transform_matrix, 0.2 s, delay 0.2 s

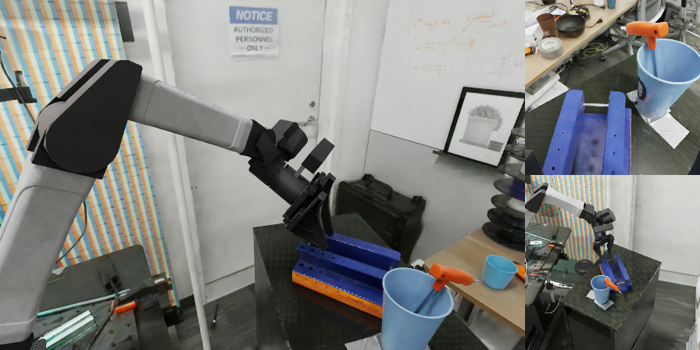R 507 9 124, 49 -68 -54, -81 -59 1, 44. Camera 205 -315 458, 42 80 -42, 88 -47 -2
matrix: 0.322 -0.808 0.494 0.507 -0.433 -0.590 -0.682 0.009 0.842 0.006 -0.540 0.124; gripper: 0.044

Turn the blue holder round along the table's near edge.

matrix: 0.310 -0.822 0.477 0.502 -0.435 -0.569 -0.698 0.010 0.845 0.009 -0.534 0.117; gripper: 0.043
